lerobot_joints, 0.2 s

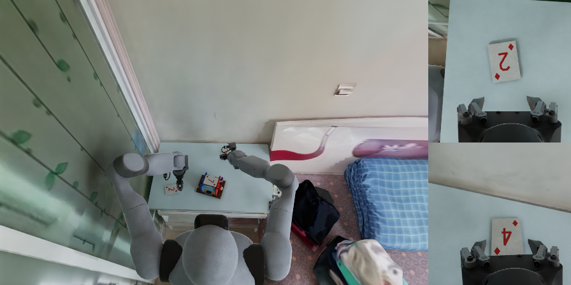R joints 23 75 -94 59 124 -16 17, 728 -61 30, 58 18 -80, 29 -96 0, 76. L joints -50 -63 121 -88 117 -31 -37, 479 228 59, -2 7 -100, 99 10 -1, 76. Camera -103 -24 1396, 56 3 -83, 3 -100 -2
{"right_j1.pos": 23.1, "right_j2.pos": 74.5, "right_j3.pos": -94.3, "right_j4.pos": 59.4, "right_j5.pos": 124.5, "right_j6.pos": -15.9, "right_j7.pos": 16.6, "right_grip.pos": 84, "left_j1.pos": -50.2, "left_j2.pos": -63.0, "left_j3.pos": 121.2, "left_j4.pos": -87.9, "left_j5.pos": 117.4, "left_j6.pos": -31.2, "left_j7.pos": -37.1, "left_grip.pos": 84}

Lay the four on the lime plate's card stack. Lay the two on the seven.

{"right_j1.pos": 23.1, "right_j2.pos": 74.5, "right_j3.pos": -94.3, "right_j4.pos": 59.4, "right_j5.pos": 124.5, "right_j6.pos": -15.9, "right_j7.pos": 16.6, "right_grip.pos": 85, "left_j1.pos": -49.6, "left_j2.pos": -61.5, "left_j3.pos": 122.7, "left_j4.pos": -87.3, "left_j5.pos": 117.1, "left_j6.pos": -32.2, "left_j7.pos": -36.3, "left_grip.pos": 85}
